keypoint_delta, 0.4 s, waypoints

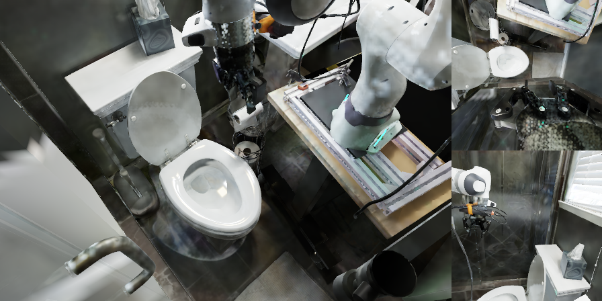R 37 502 441, 15 98 -9, 65 -17 -74, 58. Camera 1161, 0 85 53, 100 0 0

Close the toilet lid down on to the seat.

R371555593502492535499511542
